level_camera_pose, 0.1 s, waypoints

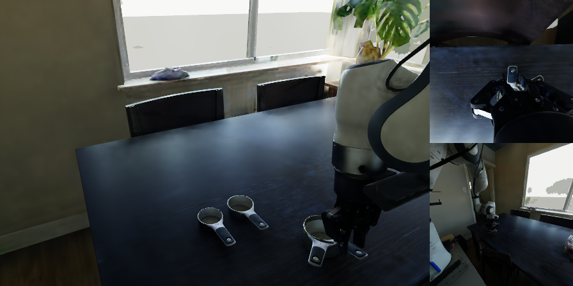R 264 429 411, 7 99 -14, -90 0 -44, 43. Camera 486, 0 45 89, 100 0 0
R566607353507599486410500456043

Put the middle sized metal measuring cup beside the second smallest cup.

R566607353507599487410501456000
